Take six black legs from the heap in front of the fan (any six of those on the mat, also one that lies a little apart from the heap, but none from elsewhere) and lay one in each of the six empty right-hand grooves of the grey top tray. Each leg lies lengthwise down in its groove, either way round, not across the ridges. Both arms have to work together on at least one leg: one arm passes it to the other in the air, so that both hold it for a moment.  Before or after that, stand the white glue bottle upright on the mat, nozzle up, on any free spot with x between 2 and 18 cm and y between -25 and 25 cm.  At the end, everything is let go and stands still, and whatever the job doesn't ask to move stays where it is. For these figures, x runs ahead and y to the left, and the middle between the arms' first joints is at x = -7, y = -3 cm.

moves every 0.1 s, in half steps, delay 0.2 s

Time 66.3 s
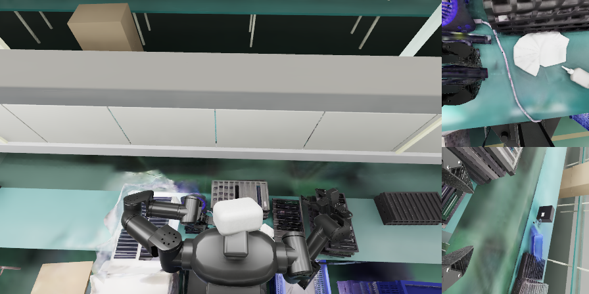C557 R624794363470559575592499538092e586788264 L478839322517598496485499401015e399742320

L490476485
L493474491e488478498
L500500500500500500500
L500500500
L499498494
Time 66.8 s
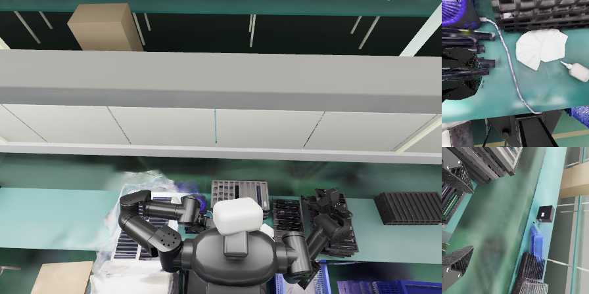C557 R624794363470559575592499538092e586788264 L476835319517599497485499401008e397739319

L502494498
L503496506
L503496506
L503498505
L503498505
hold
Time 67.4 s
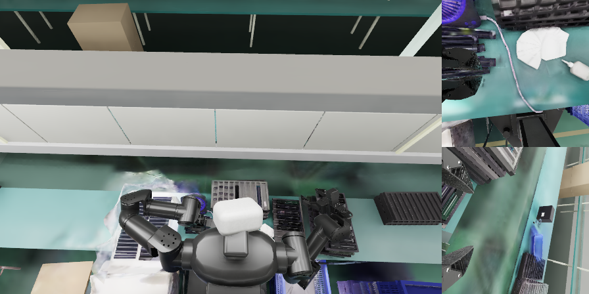C557 R624794363470559575592499538092e586788264 L475835318516599496484498401008e398739320

hold
hold
hold
L491504505500500500530
L480508511500498500530
L469512508500498502524
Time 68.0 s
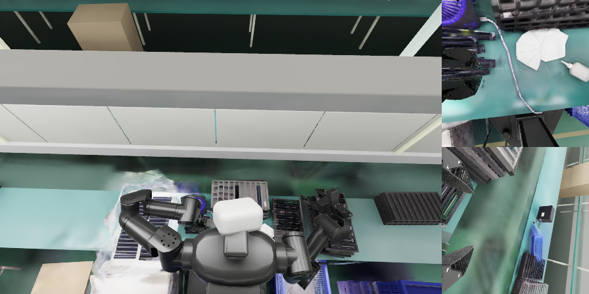C557 R624794363470559575592499538092e586788264 L476835319517599497484500401014e397738319

L467514508500500502509
L469512506
L467512506
L471512506497498504500e491480495
L478510501e498484502
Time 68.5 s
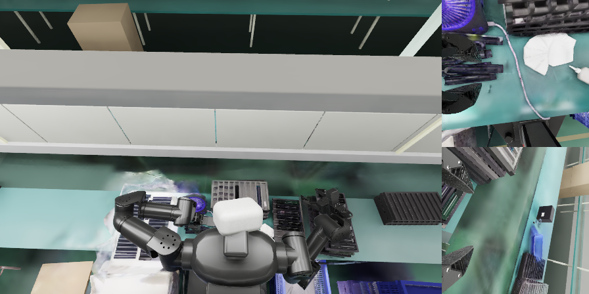C557 R624794363470559575592499538092e586788264 L470837322517598498484501401037e393734316

L481508504
L481508504
L479510503
L480510501500498502500
L482508502
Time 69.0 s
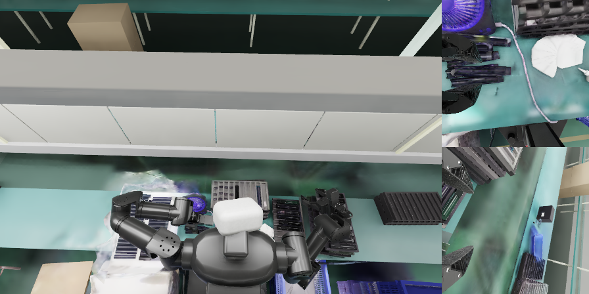C557 R624794363470559575592499538092e586788264 L466839324516599498485500401037e391730315

L484508502
L486508502
L486506500
L486506498
L486506500
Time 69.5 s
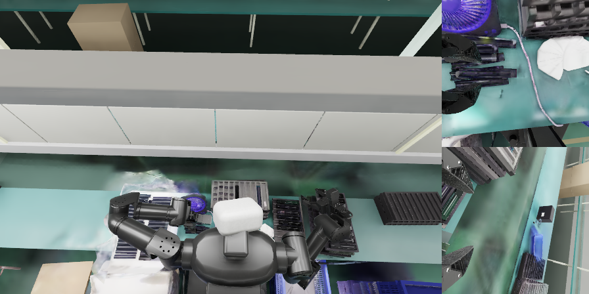C557 R624794363470559575592499538092e586788264 L463840325516599498486500401037e390729313

L486506500
L486506500
L486508500500500502500
L486508500
L488506498
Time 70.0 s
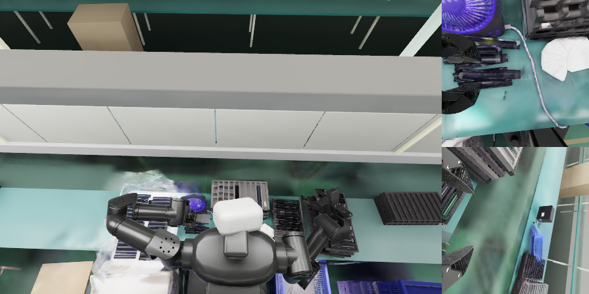C557 R624794363470559575592499538092e586788264 L461841327516599499485501401037e389729311

L486506498
L486506500
L490506499
L494504497
L497502495
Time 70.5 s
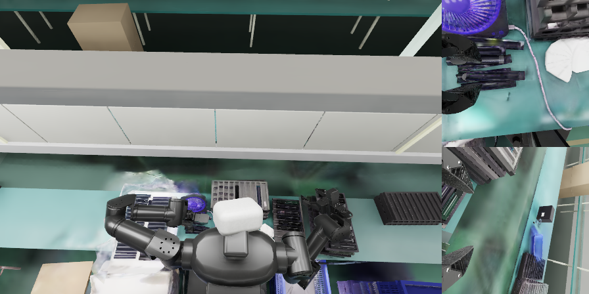C557 R624794363470559575592499538092e586788264 L459841328515599499485501401037e388728310

L497502495
L497502495
L497502495
L498502498
hold
hold
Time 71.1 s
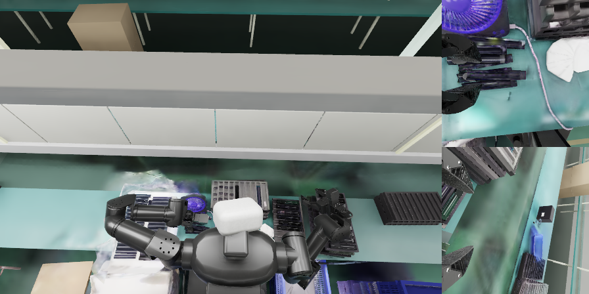C557 R624794363470559575592499538092e586788264 L459842327515599498485500401037e388728310

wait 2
L505504497500498502500
L507510495
L514510502502498500500
L512508504
L512506504
L510506503502498500500
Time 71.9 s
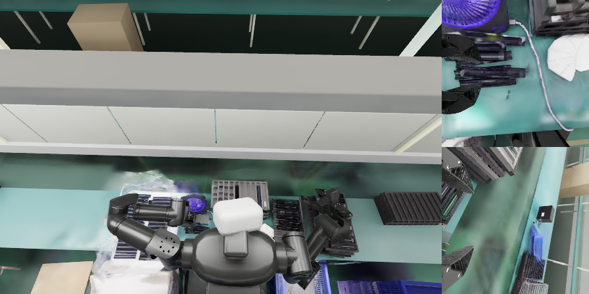C557 R624794363470559575592499538092e586788264 L460844325514599498487499401037e390730312

L510506503
L512504504500498498500
L509504505
L507504507
L505506505
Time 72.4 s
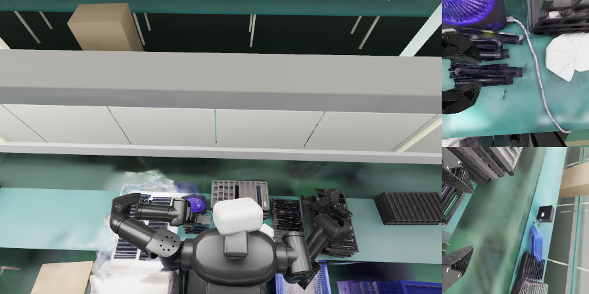C557 R624794363470559575592499538092e586788264 L461846325514599497489499401037e391732314

L505508505
L505508507
L503508506
L503510505
L504508503
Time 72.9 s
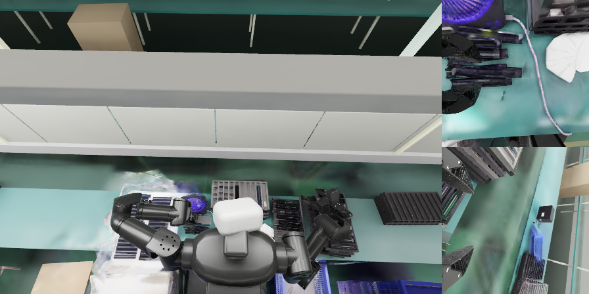C557 R624794363470559575592499538092e586788264 L462848325514599498489499401037e392733314

L504504501
L502502502
hold
hold
hold
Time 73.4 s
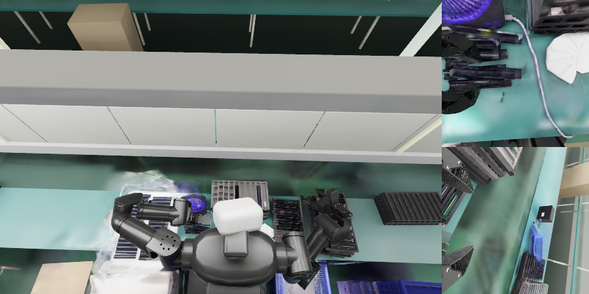C557 R624794363470559575592499538092e586788264 L462849325514599498489500401037e392733315

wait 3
L502500502500500500472
L502500502500500500472
L502500500500500500478
L502500500500500500489
L502488502500500500489
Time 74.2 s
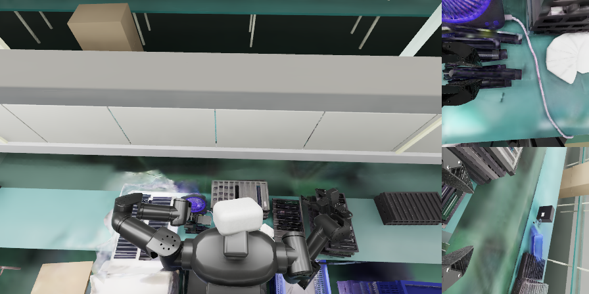C557 R624794363470559575592499538092e586788264 L462849325514599498489500401020e392733315

L502476502500500500489
L501466504
L501466506
L501478504
L501478504
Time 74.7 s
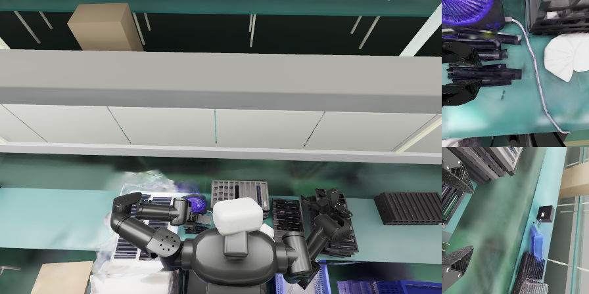C557 R624794363470559575592499538092e586788264 L462844325514599497489499401020e391732314

L499472504
L501466506
L501474506
L501486506
L499496504
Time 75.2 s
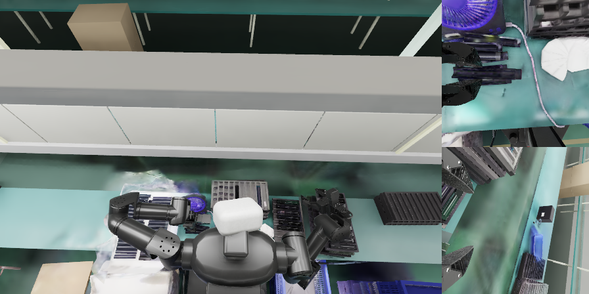C557 R624794363470559575592499538092e586788264 L462839325514599497489499401020e390729313

L499498504
hold
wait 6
L505490505e500498502
L518466515501502496490e499486504
L534434529501506490490e497468506
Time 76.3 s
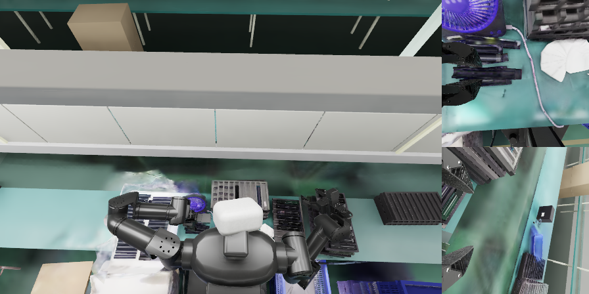C557 R624794363470559575592499538092e586788264 L462837326514599498489499401020e390727313

L547402541502508486490e495452503
L553378542502512486490e494442501
L552362533504518484490e494436497
L546356520506522487490e492434487
L532364502505522491490e492440483
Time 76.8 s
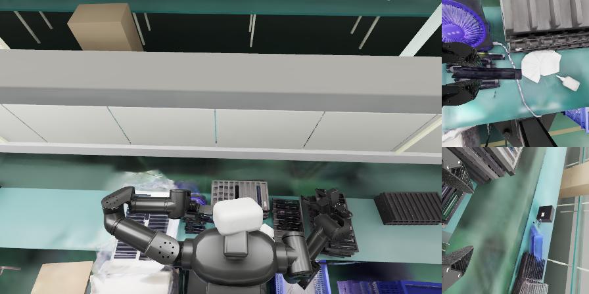C557 R624794363470559575592499538092e586788264 L473813331524597494480499402020e389718313

L525378491507522495490e494446483
L514400488506520499490e496454481
L506428487506516499490e496466483
L501458490504510499490e496480485
L499484494e499492496
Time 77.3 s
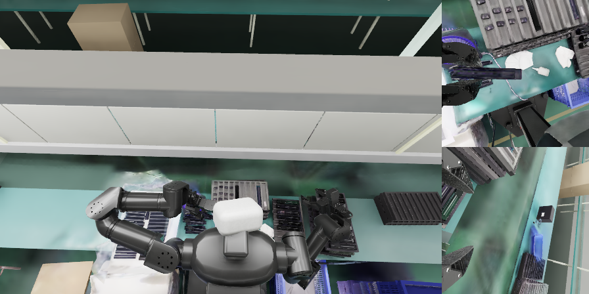C557 R624794363470559575592499538092e586788264 L478785328527596492462503407020e387706309

L499500496
L499504496
L499504496
L499504496
L499504496
L499502496
hold
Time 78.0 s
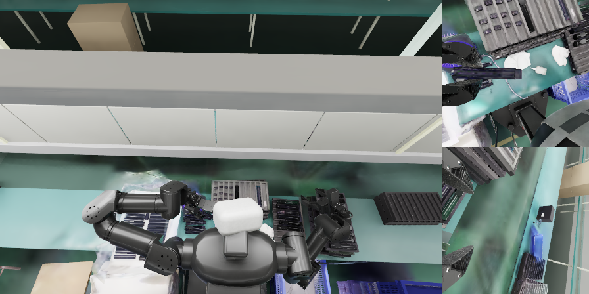C557 R624794363470559575592499538092e586788264 L478783328527596493461504408020e387704308

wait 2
L505500505502502500490e505496509
L519496521502506498490e513492522
L540488544505512495490e523488537
L560484563507518491490e533486551
L576482577510526489490e546484563
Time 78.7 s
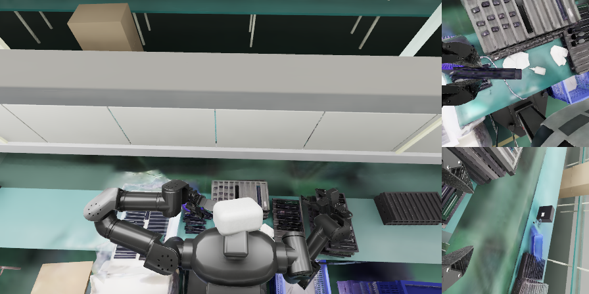C557 R624794363470559575592499538092e586788264 L482782331528596492457505410020e390702312

L589484585512532489490e558486575
L602492584511536491490e574492583
L610500580513540494490e587498587
L617504574515546494490e598504584
L619512563515550496490e604512579
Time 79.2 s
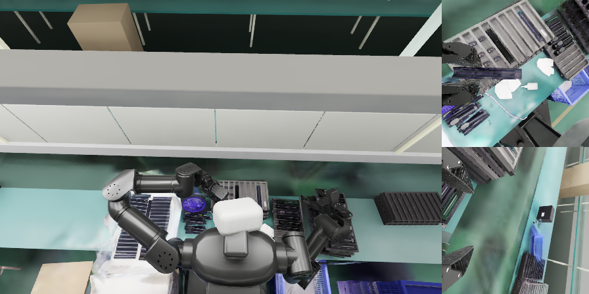C557 R624794363470559575592499538092e586788264 L505779352534594493433519428020e405700329

L616522550516552500490e611520572
L612530535516552502490e615526562
L606536522516550504490e614530550
L595538515516548504490e608534537
L584538505513544506490e599534526
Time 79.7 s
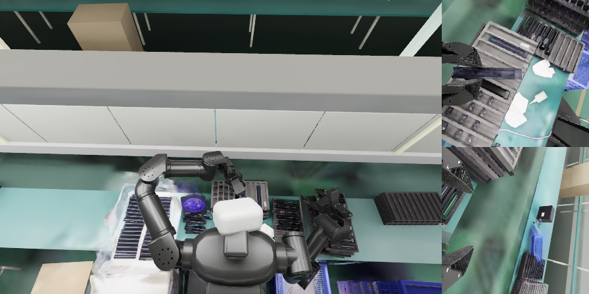C557 R624794363470559575592499538092e586788264 L532786363529595492408525469020e430704345

L569536499511538506490e588532518
L557530496509532505490e573526510
L541520495507524505490e556520506
L529510498504514501490e534512503
L516500498e514506500
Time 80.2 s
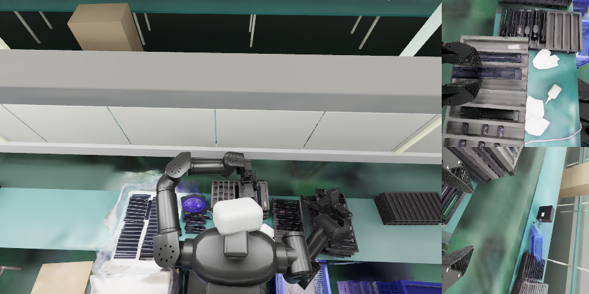C557 R624794363470559575592499538092e586788264 L546795363519598493402520503020e450710350

L508496499
L506496499
L506496499
L506496499
L506496499
L506496499
L504498499
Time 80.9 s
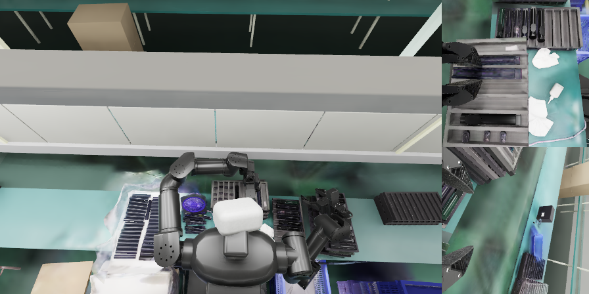C557 R624794363470559575592499538092e586788264 L548795363520598493402520505020e453711350

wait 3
L500504500
L500508500
L500512500
L498512500
L496514499
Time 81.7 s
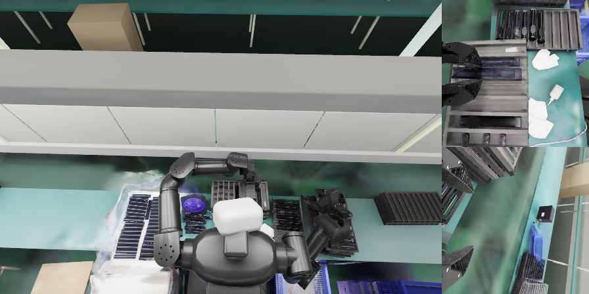C557 R624794363470559575592499538092e586788264 L549796363521598493402521505020e453713350

L496516501e498522500
L494518501e498526500
L498512498
L498508502
L497510504
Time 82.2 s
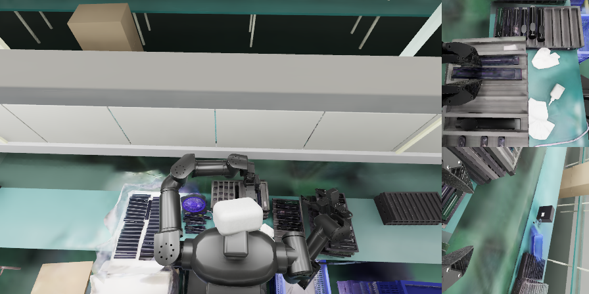C557 R624794363470559575592499538092e586788264 L549799363520598493402521505020e453716350

L497512504
L496510501
L496506499e498514500
L494506499e498514500
hold
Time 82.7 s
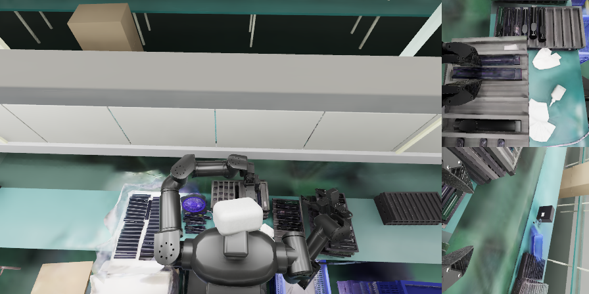C557 R624794363470559575592499538092e586788264 L548801363520598494402521505020e453717350

L498500502
hold
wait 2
L498500502500500502514
L498500502500500502513
L502500500500500500511
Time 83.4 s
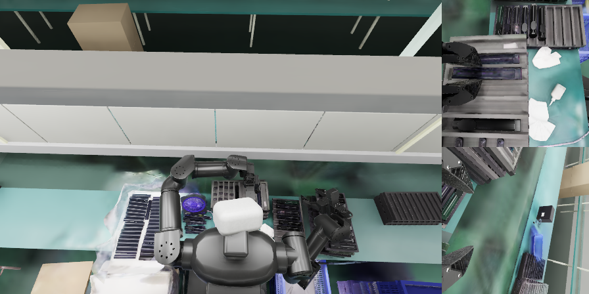C557 R624794363470559575592499538092e586788264 L548801363520598493402520505021e453718350

L502500498500500500505
hold
hold
hold
hold
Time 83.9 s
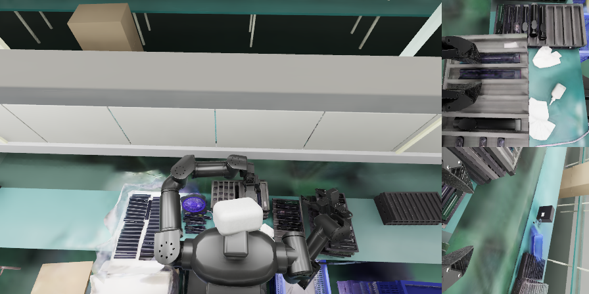C557 R624794363470559575592499538092e586788264 L548801363520598493402520505032e453718350

L498488498
L495476495
L494468497
L492470501
L496482501
L497494504
L497498504
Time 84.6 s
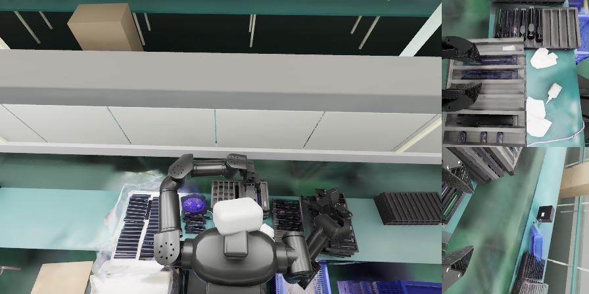C557 R624794363470559575592499538092e586788264 L547795362520598493402520505032e451716350

L497500504
L498500502
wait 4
L492500503e492498499
L469500508500494502500e474494498
L438502512499488504500e448488495
L406508511499482508500e425482490
L378510504497478510500e406478481
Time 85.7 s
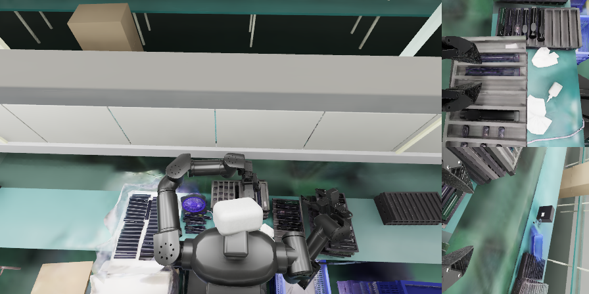C557 R624794363470559575592499538092e586788264 L542794364520598494402520501032e444714349

L360508493495474509500e389476471
L349506480495470509500e377476457
L348504459493466509500e373480442
L353502438489466507500e373484426
L366500419488466502500e377490413
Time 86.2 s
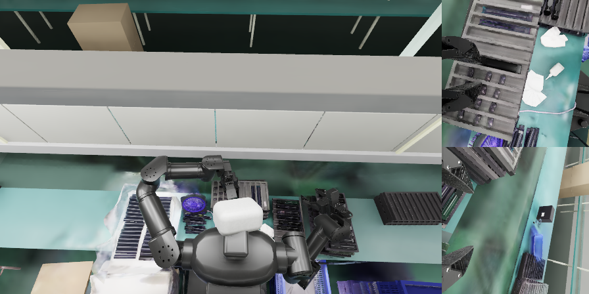C557 R624794363470559575592499538092e586788264 L509795362514599495404512475032e419709340

L384498405486466500500e386498402
L408496393486468496500e401506398
L430494390487472494500e415512396
L452492391487476492500e431520400
L471490403489478492500e448522410
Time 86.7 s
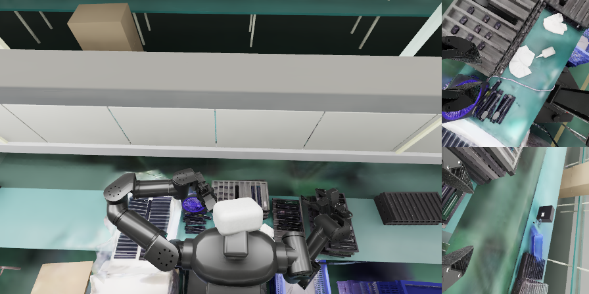C557 R624794363470559575592499538092e586788264 L482793339518598489415509448032e393709318

L483490417491482493500e462522426
L493494434493488495500e475518444
L496498457494494497500e486512466
L499500480e494506485
L499502492
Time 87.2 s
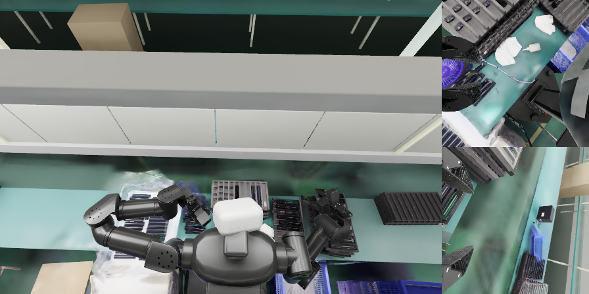C557 R624794363470559575592499538092e586788264 L478790322524596486424510436032e383713302

L501502496
hold
hold
L502506498498498498500e500502498
L508516503495490495500e501504504
L513534506489482492500e505504511
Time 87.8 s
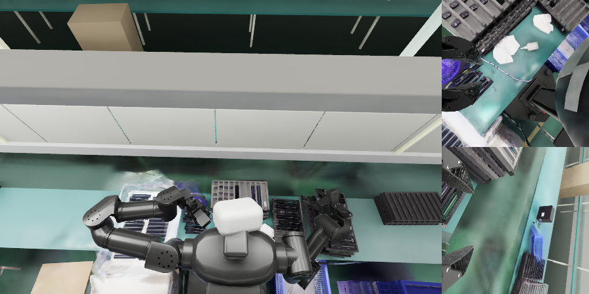C557 R624794363470559575592499538092e586788264 L478791321525596486424510436032e383713301

L515556508487474492500e507506521
L509574509485468494500e511508526
L497592510484462500500e512510530
L480608511487458504500e514512532
L461618507488460511500e514512530
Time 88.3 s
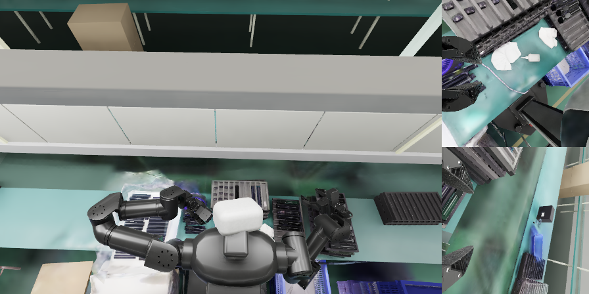C557 R624794363470559575592499538092e586788264 L482804326535592486444509418032e384715305

L437624500490460517500e514512528
L422624495495464522500e514514528
L409618486499470524500e513514524
L404602479498476526500e513514522
L406584475499482524500e512512518
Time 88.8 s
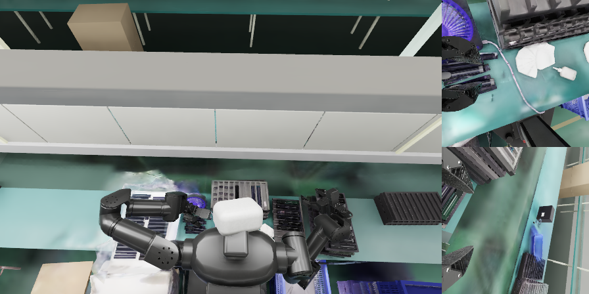C557 R624794363470559575592499538092e586788264 L467832330527596495474502403032e388718311

L426560480501488520500e508510513
L450538481500494514500e507506509
L480516487497498506500e503502505
L491508491
L497504494
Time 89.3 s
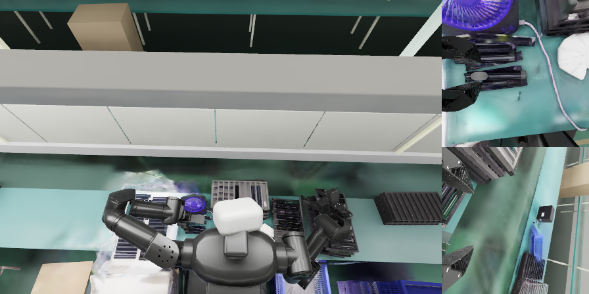C557 R624794363470559575592499538092e586788264 L453845327514599498484500401032e389720314

L499502496
hold
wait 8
L498504500
L498508500
L498512498
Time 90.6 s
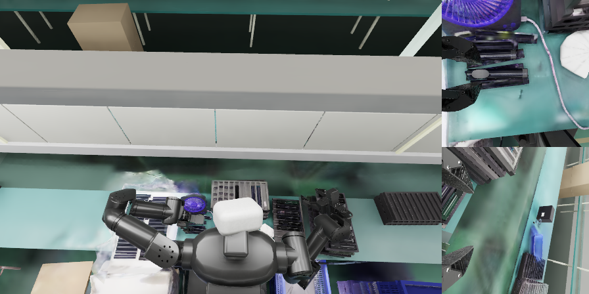C557 R624794363470559575592499538092e586788264 L452846326514599497484499401032e390720315

L500512498500498500500
L500510500
L503508505
L503508506502498498500
L503508505
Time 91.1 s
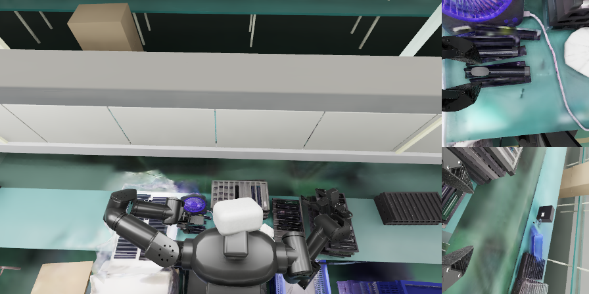C557 R624794363470559575592499538092e586788264 L451848325513599497485498401032e390721315

L503508505
L503508505502498500500
L503504506
L503500506
L503498506
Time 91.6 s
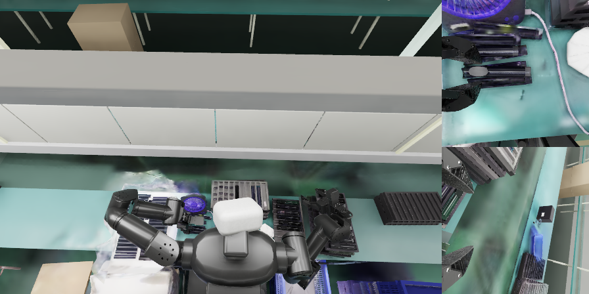C557 R624794363470559575592499538092e586788264 L451851325513599497487499401032e391722316

L503498506
L503498506
L503500505
hold
hold
hold
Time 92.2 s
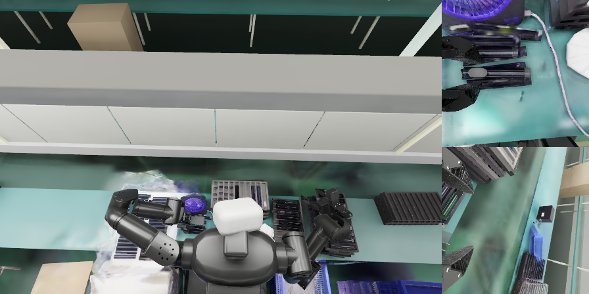C557 R624794363470559575592499538092e586788264 L452851326513599498486499401032e391723316

L500498500500500500476
L500498500500500500476
L500498500500500500482
L500498500500500500489
L500488500500500500489
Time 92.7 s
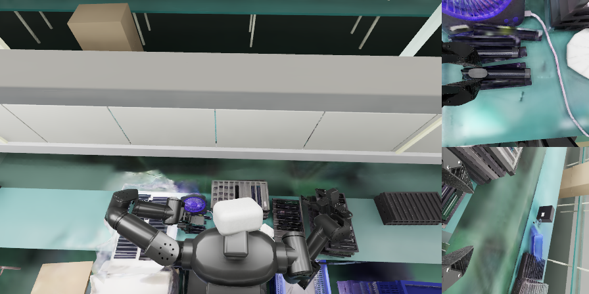C557 R624794363470559575592499538092e586788264 L452851326513599498486500401021e391722316

L500476500500500500489
L500470498
L497472494
L497484494
L497484495
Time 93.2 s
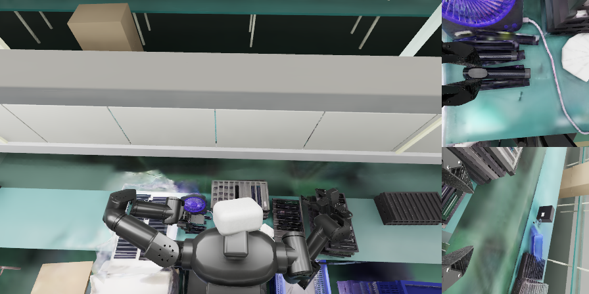C557 R624794363470559575592499538092e586788264 L452845327514599498486500401021e389720314

L497478494
L499472496
L497480495
L497492495
L497500494
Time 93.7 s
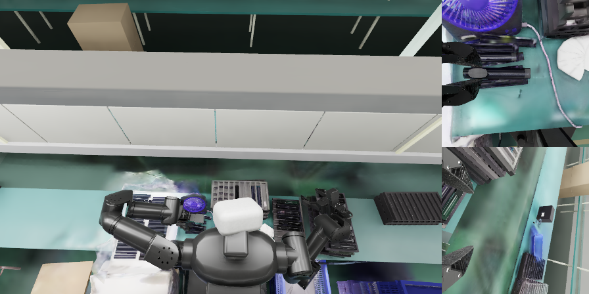C557 R624794363470559575592499538092e586788264 L452839327514599499486500401021e388718311

L497502494
L497502494
L497502494
L497502494
L499500496
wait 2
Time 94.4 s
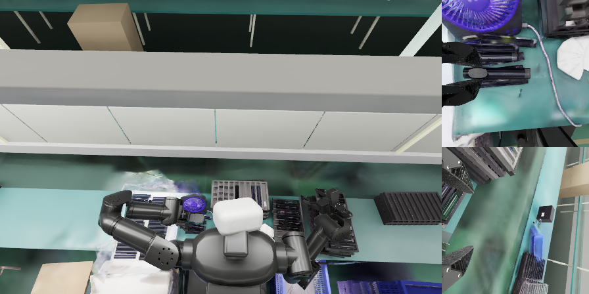C557 R624794363470559575592499538092e586788264 L452839326513599498486500401021e387717311

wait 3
L519480511499502496490e500494500
L564422533498506488490e501474504
L614348556501516478490e505448509
L630298554507530477490e507430507
L610290523509538481490e508424499
L573324496510538489490e507432493
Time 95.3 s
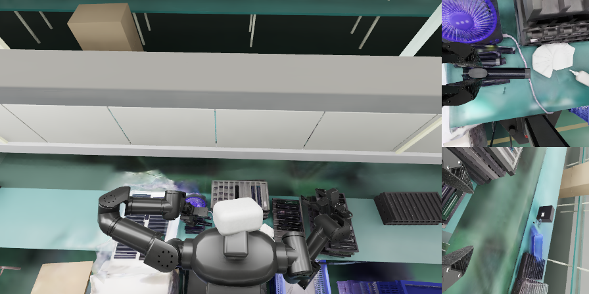C557 R624794363470559575592499538092e586788264 L469815329523597490476496403021e388710311

L538388491510526497490e505454493
L516452500508512499490e504478499
L507486505
L504496503
hold
